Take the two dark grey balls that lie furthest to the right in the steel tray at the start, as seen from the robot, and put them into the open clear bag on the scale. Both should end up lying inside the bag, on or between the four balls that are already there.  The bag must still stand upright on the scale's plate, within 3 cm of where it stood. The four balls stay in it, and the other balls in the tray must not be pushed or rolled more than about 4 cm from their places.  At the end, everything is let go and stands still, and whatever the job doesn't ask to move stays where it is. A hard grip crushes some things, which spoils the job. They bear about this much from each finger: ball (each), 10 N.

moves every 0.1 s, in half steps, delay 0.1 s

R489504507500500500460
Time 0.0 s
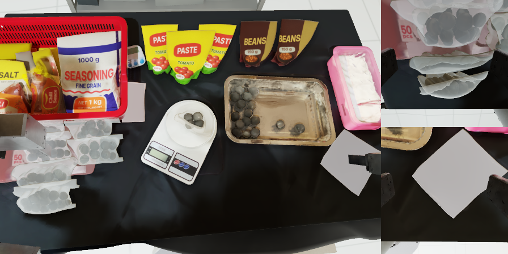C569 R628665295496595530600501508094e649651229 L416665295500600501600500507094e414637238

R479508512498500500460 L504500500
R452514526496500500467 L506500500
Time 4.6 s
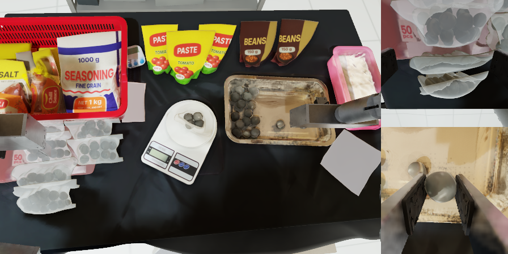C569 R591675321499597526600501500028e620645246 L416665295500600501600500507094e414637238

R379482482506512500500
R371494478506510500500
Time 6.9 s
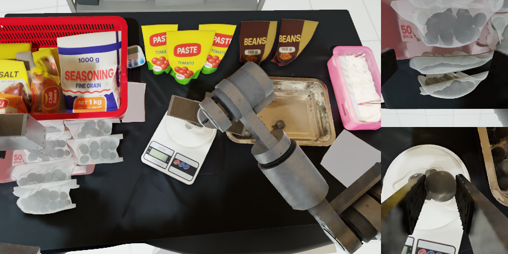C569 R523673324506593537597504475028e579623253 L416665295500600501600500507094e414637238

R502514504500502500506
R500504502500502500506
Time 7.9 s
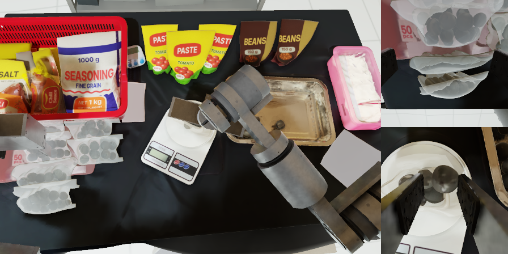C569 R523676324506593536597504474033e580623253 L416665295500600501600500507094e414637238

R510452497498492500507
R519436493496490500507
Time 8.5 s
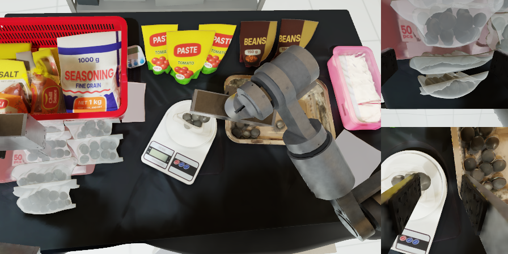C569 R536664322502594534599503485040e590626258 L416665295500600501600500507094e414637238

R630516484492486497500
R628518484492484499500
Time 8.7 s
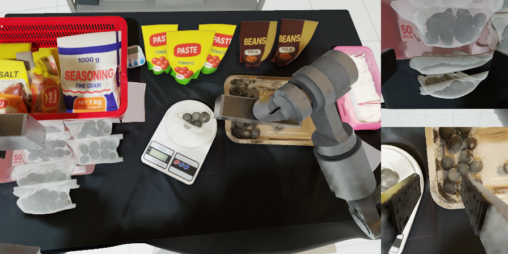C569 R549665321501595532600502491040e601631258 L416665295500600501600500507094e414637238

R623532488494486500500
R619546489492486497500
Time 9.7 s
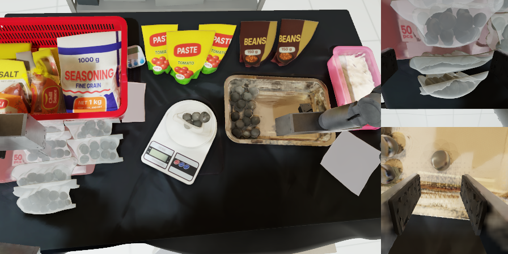C569 R585681318497597524600501509040e633642251 L416665295500600501600500507094e414637238

R500506506
R497514514
R496528524500502500500
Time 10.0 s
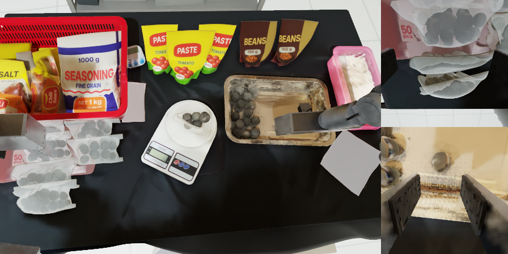C569 R585681319497597524600501509040e633642251 L416665295500600501600500507094e414637238

R493538532
R496538524
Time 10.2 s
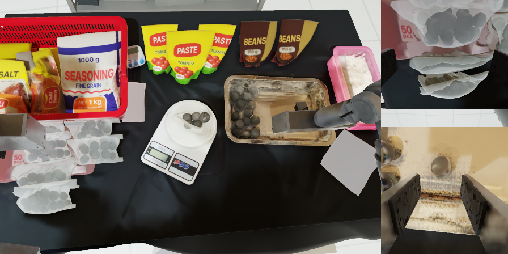C569 R584685322497597524600501508040e632642251 L416665295500600501600500507094e414637238

R499534516
R499528510
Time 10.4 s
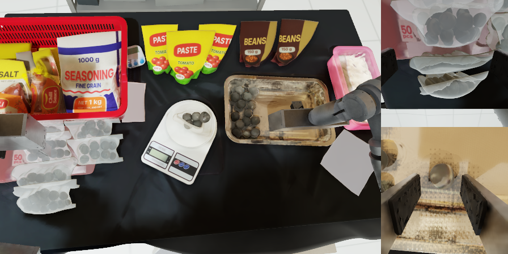C569 R584689324497597524600501508040e632642251 L416665295500600501600500507094e414637238

R498522506
R498512504
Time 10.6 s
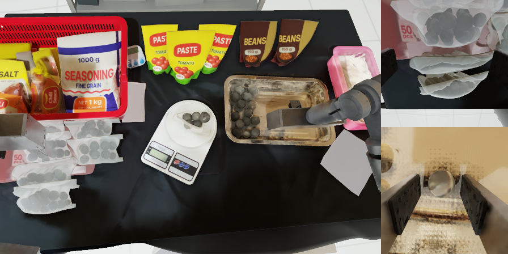C569 R584692326497597524600501508040e631643251 L416665295500600501600500507094e414637238

R500504500
hold
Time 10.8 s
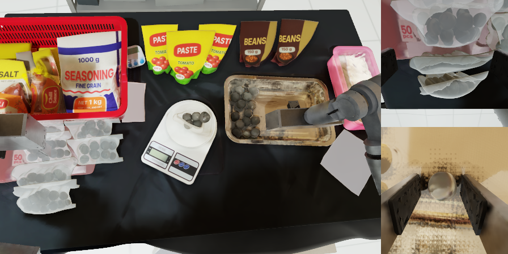C569 R583693326497597524600501508040e631643251 L416665295500600501600500507094e414637238

hold
R500500500500500500483
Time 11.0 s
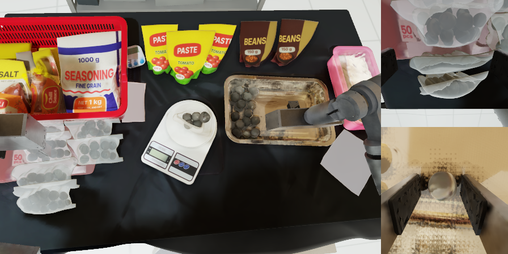C569 R583693326497597524600501508040e631643251 L416665295500600501600500507094e414637238

R502500498500500500483
R502500500500500500495
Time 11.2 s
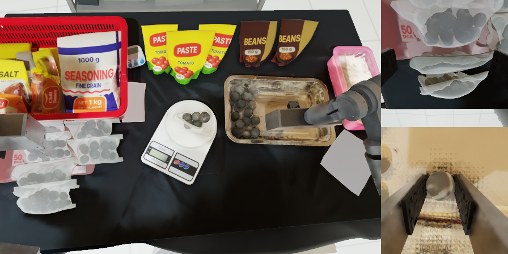C569 R583693326497597524600501508026e631643251 L416665295500600501600500507094e414637238

hold
hold
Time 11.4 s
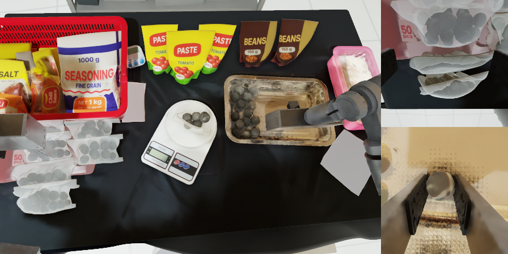C569 R583693326497597524600501508025e631643250 L416665295500600501600500507094e414637238

hold
R498484500502502500500
R496470500
R490440499502508500500
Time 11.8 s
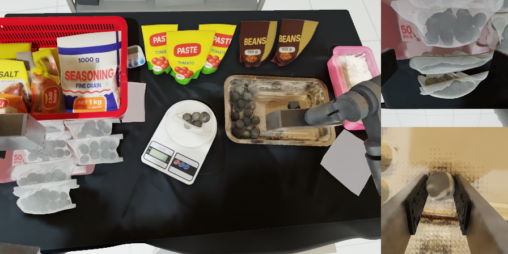C569 R583692325498597524600501508025e631643251 L416665295500600501600500507094e414637238

R484412499504512500500
R454410494506512500500
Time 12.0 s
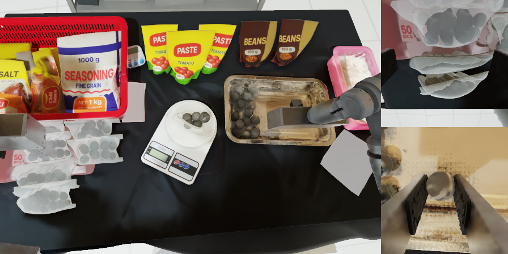C569 R582684325499597525600500504025e629641253 L416665295500600501600500507094e414637238

R429420490506512500500
R397452484506512500500
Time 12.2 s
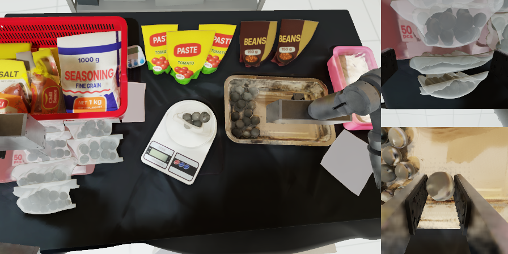C569 R577675324500596527600501498025e623638256 L416665295500600501600500507094e414637238

R377482478508514501500
R370496476506514502500
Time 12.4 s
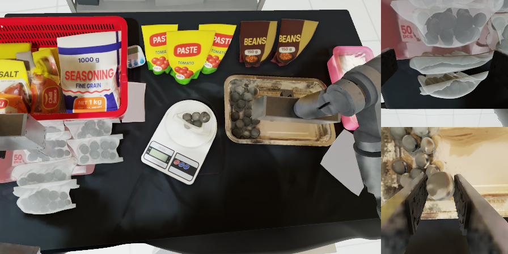C569 R565670323501595530600501493025e614636257 L416665295500600501600500507094e414637238

R370500476506514502500
R368500473506514500500
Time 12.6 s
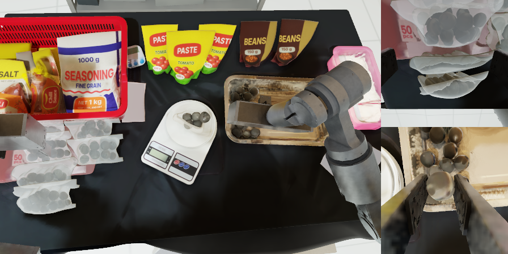C569 R551671319502595531599502487025e602634255 L416665295500600501600500507094e414637238

R368500473506514500500
R381498478506510500500
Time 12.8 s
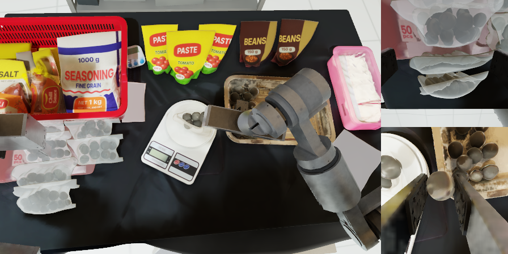C569 R537671317504594533598502481025e591631253 L416665295500600501600500507094e414637238

R395498480506510500500
R429498486504508500500
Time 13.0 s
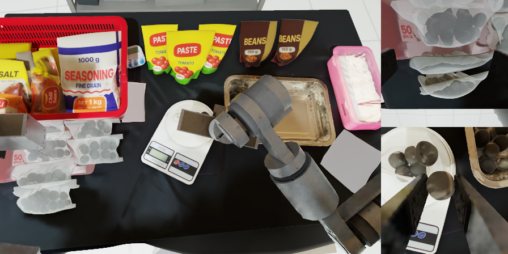C569 R525671314506594535597503477025e582628250 L416665295500600501600500507094e414637238

R455496490
R480498496
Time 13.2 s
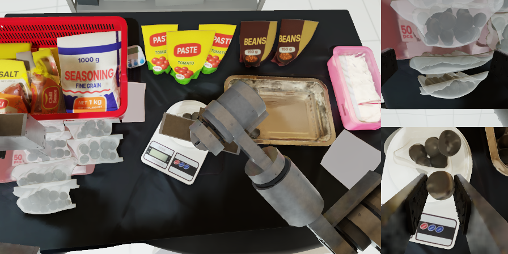C569 R518671313506593536597503475025e576625249 L416665295500600501600500507094e414637238

R494500500
Re507498509
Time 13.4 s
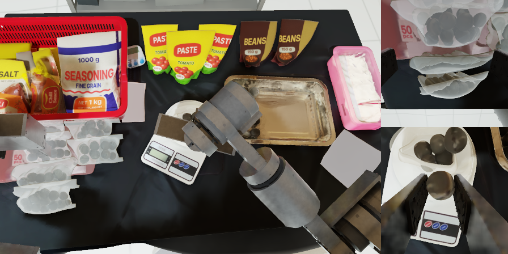C569 R516671312506593536597503475025e575624249 L416665295500600501600500507094e414637238

hold
hold
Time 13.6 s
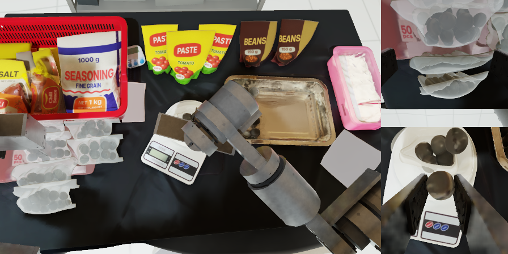C569 R516671313506593536597504475025e575623249 L416665295500600501600500507094e414637238

hold
hold
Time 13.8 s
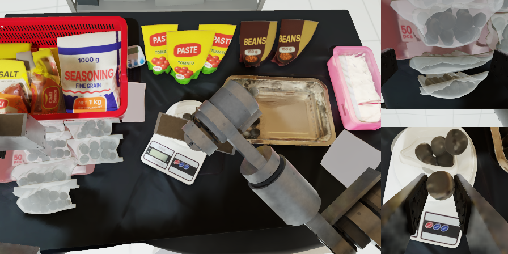C569 R516671313506593536597503475025e575623250 L416665295500600501600500507094e414637238

hold
R499500514
R496500526
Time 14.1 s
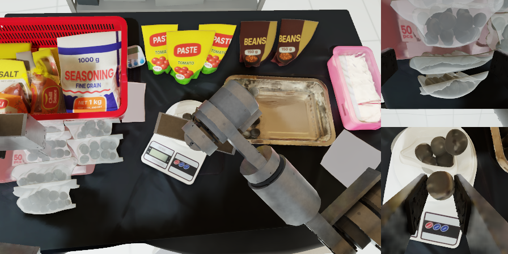C569 R517671313506593536597503475025e575623250 L416665295500600501600500507094e414637238

R493504544
R489510559
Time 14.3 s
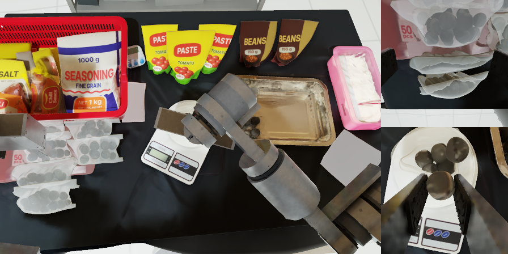C569 R516672317507593536597503474025e575621252 L416665295500600501600500507094e414637238

R492516546
R500518528
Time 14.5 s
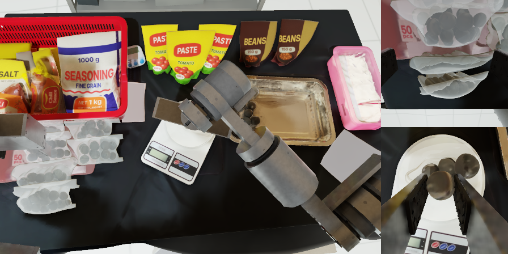C569 R515673323507593536597503474025e574617255 L416665295500600501600500507094e414637238

R501522514
R501522508
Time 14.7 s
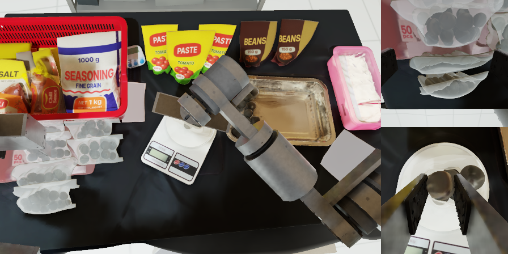C569 R515675326506593537597503474025e574616256 L416665295500600501600500507094e414637238

R500512504502502500506
R500504500502502500506
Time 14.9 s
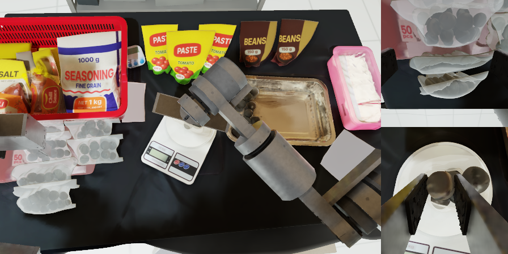C569 R515676327507593537597503474027e574616256 L416665295500600501600500507094e414637238

hold
hold
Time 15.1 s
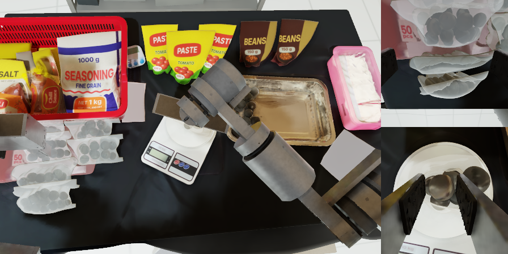C569 R515677327507592537596503474030e574616256 L416665295500600501600500507094e414637238

hold
hold
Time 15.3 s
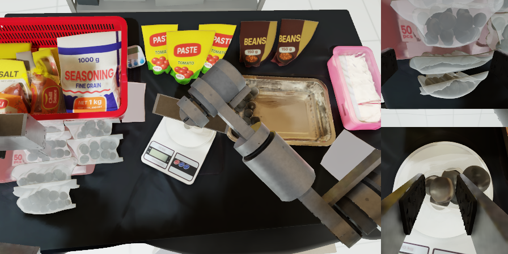C569 R515677327507593537596503474030e574616256 L416665295500600501600500507094e414637238

R500486498
R502472498
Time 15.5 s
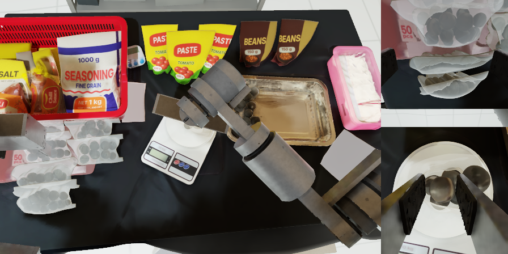C569 R515677326507593537596503474030e574616256 L416665295500600501600500507094e414637238

R501448486500500500540
R504426476500500500540
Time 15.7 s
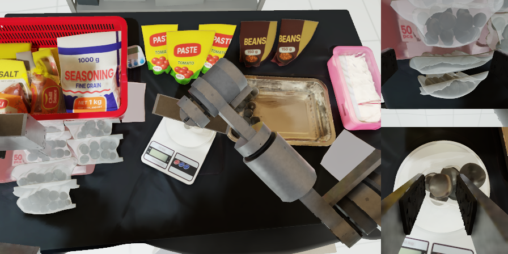C569 R516674325507593537596503474041e574616256 L416665295500600501600500507094e414637238

R502438452500500500540
R498458428500498500524
